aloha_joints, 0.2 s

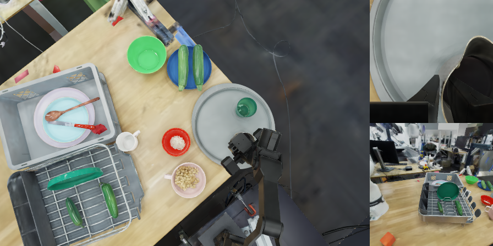R joints -58 101 56 -32 -20 -56, 229 -258 86, 40 -1 -92, 1 -100 1, 6. Camera 331 -94 1054, 9 -8 -99, -65 -76 0
[-1.013, 1.762, 0.984, -0.556, -0.343, -0.980, 0.06]

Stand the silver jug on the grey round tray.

[-1.013, 1.791, 0.970, -0.517, -0.347, -0.979, 0.00]
